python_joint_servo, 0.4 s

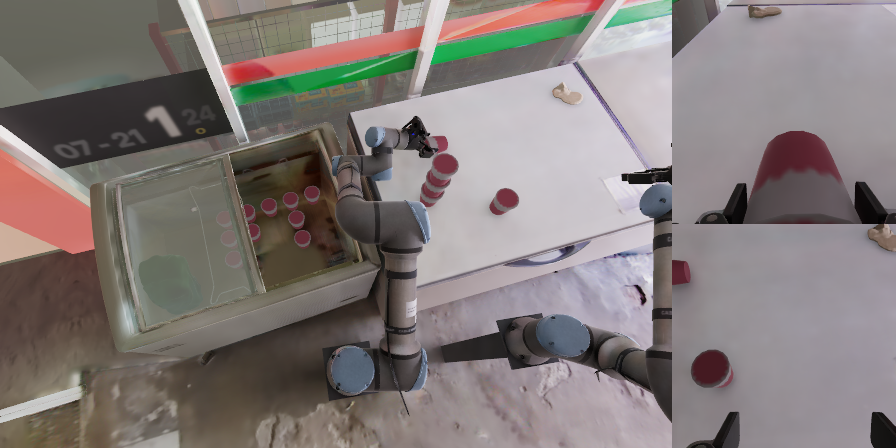R joints -115 -69 -107 -67 104 -24, 378 -554 971, 50 3 -86, 4 -100 -2, 87. L joints -98 -149 -66 -28 34 58, 785 -161 634, 14 -86 -50, -99 -16 0, 76. Camera 3 350 1839, 38 -6 -92, -15 -99 0
right.servo_j([-2.007, -1.208, -1.868, -1.163, 1.819, -0.414])
right.gripper.move(0.087)
left.servo_j([-1.709, -2.604, -1.157, -0.482, 0.596, 1.018])
left.gripper.move(0.076)

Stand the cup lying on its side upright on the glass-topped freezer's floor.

left.servo_j([-1.641, -2.429, -1.236, -0.738, 0.682, 1.217])
left.gripper.move(0.036)
